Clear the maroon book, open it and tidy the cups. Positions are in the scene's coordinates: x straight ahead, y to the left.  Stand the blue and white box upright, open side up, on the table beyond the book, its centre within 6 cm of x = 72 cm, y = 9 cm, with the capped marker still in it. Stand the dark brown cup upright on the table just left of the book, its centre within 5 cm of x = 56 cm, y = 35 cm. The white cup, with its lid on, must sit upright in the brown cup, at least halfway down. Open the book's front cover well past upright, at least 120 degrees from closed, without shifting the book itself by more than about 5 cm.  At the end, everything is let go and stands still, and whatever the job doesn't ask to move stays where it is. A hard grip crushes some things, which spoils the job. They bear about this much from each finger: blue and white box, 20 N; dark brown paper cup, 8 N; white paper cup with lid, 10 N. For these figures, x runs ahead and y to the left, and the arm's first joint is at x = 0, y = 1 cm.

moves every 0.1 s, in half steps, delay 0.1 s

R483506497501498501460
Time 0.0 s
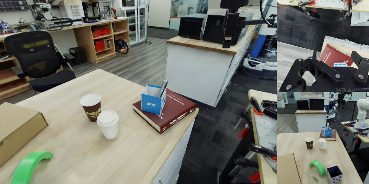C535 R579542375512599497458502409088e678454326

R466512493503498500460
R440522488506496500460
R419530483507496502460
R416528483508496500465
R409528484508496500475
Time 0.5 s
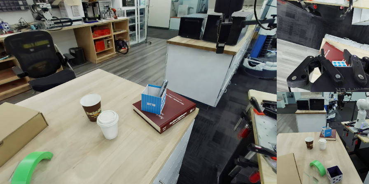C535 R572546373511599500461504408050e674453328

R404526485508496500485
R404526488508498500495
R400528489510496499500
R398528491511496500500
R398528491511496500500
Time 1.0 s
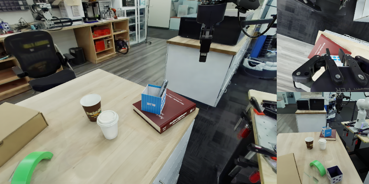C535 R557552369510599504464508407029e661451332

R398528491511496500500
R397530489511496500500
R398528491511496500500
R397530489511496500500
R394530489511496500500
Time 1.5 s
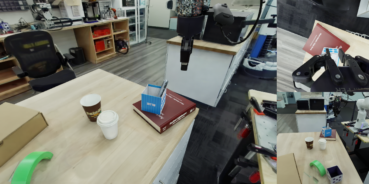C535 R541558366509599510467513406029e647452337

R397530489510496502500
R396532488510496502500
R396536491510496502500
R398536491510496502500
R415544497510498502500
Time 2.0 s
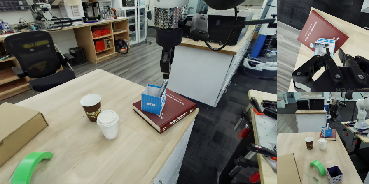C535 R525564362508598516471517406029e632455341

R433546502507498502500
R449544507507500502500
R460536507
R466528507
R473516506
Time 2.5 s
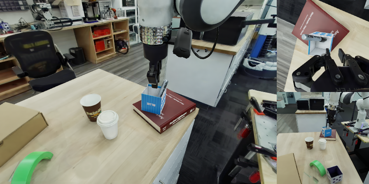C535 R517573362508598519472520406029e622459344

R479512506
R483512508
R484512509
R485514511
R488514511
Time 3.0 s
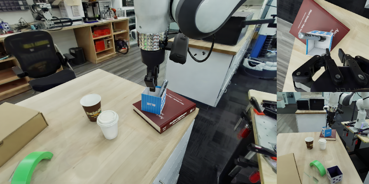C535 R515577362508598519472520406029e619461345

R488510511
R488504511
R490500510
R490496510
R490496510
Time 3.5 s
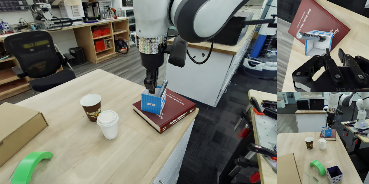C535 R515579362508598519472520406029e618461346

R490496510
R491496508
R494498505
R496500501
hold
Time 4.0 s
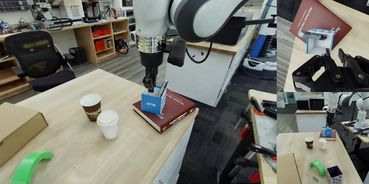C535 R514578363507598520471521407029e617462346

hold
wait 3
R500516506500502500500
R498532510500506500500
R495558515500512500500
R495578518500514500500
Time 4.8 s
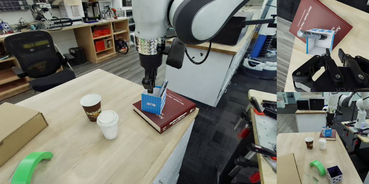C535 R513580364507598520470522407029e616463346

R497580517500512500500
R497574514500510500500
R498558510500506500500
R498544507
R500524503
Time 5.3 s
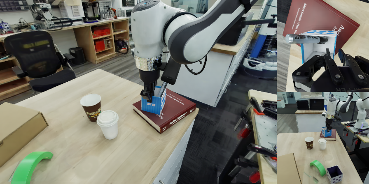C535 R513594367508598520464522409029e610467349

R499510501
hold
hold
R500498500500500500479
R501498501500500500479
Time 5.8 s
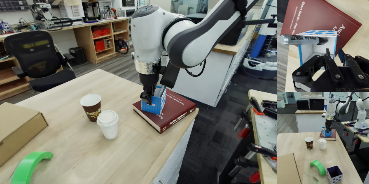C535 R513597367508598520463522410028e608468349

R503498500500500500482
R503498500500500500492
R503484500
R503472500
R503448500
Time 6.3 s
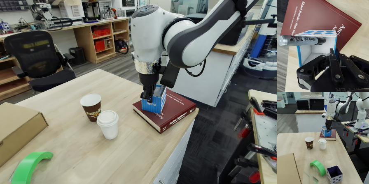C535 R513596367508598520463522410008e608468349

R507426499
R511424498
R516430494
R517452489496500496500
R519470488495498494500
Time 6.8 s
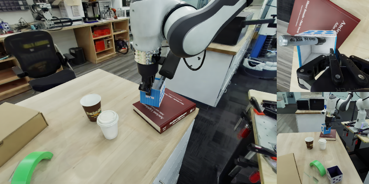C535 R511587369506597522462523410008e611466348

R517484486495498494500
R517490486495498494500
R516490488495498494500
R516490488495498494500
R513488491496498496500
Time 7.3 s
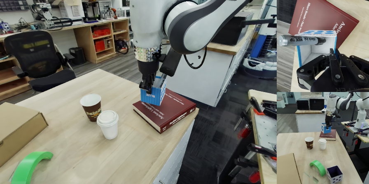C535 R512586368507597522462523410008e613465348

R509490495
R504492499
R504498502
hold
R503504503
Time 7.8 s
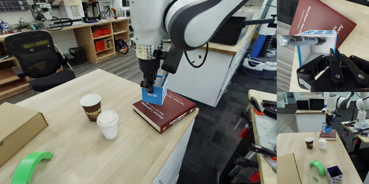C535 R513584367509598520463522410008e614464347

R501504501
hold
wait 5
R481502512
R464504526499500501500
R439506543
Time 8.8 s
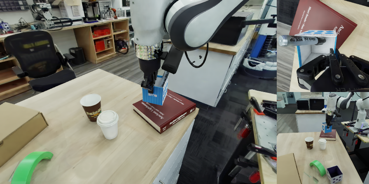C535 R513584368509598520463522410008e613465348

R417512555
R407518562497500500500
R401522564
R399522564
R399522564497500497500
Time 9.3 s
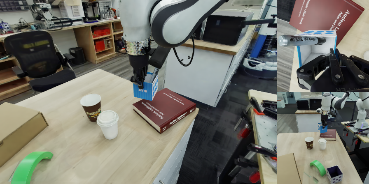C535 R502584377507598519462520410008e606470352

R419518548
R419522548
R418524549497500497500
R410524553
R416538551
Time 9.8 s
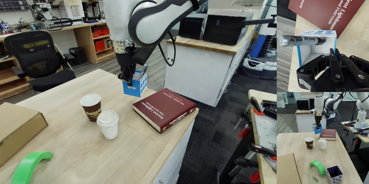C535 R489586386507598518463519409008e597481357

R423552547499500499500
R441568533
R454572524
R467556514
R476548509
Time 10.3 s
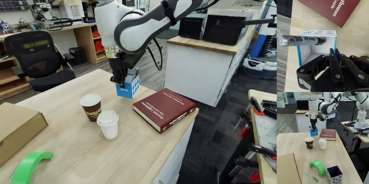C535 R480595392507598516462517409008e589494360

R480540508
R483538505
R486534505
R484532504
R483530505
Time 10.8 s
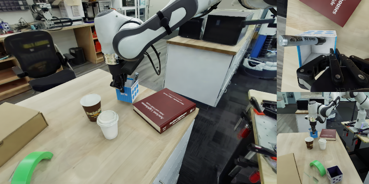C535 R480601393509599515462517409008e587498361

R481530506
R481530506
R481530506506498503500
R483524505506498503500
R484518506506498503500
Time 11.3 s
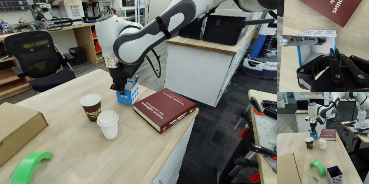C535 R480605393509599514462516409008e586500361

R484514506
R486510505
R487510507
R487510507504498502521
R488510505504498502521
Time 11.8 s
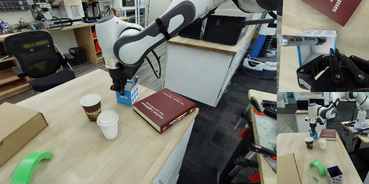C535 R479606393508599515462517409010e586501361

R490508504503500500518
R493506501501500501509
R496504501
hold
hold
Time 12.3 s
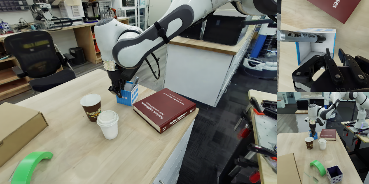C535 R477607393507598517463518409030e585502360

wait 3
R501482499
R501464499
R503428497
R507398496
R491388476496492504500
R473392454493484510500
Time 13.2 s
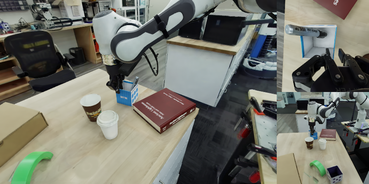C535 R475599394504598517462518409030e585500360

R459426435488478514500
R449460427488476517500
R450486437488478517500
R446500439489478518500
R440504438489478521500
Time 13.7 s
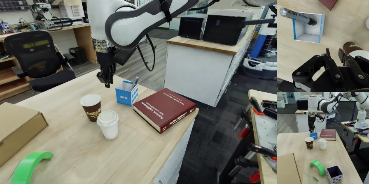C535 R465587384492599512472510404030e587496358

R441506443489478521500
R447512446490482515510
R455516454491486511510
R459516462494490508508
R462514467494492508500
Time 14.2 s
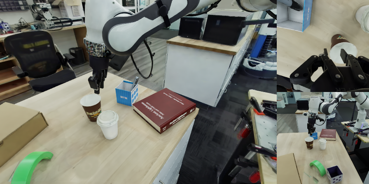C535 R456588375481598506482503402040e585499357

R466512472496492507500
R473508476496494504500
R477508481496496504500
R479508481
R479508481
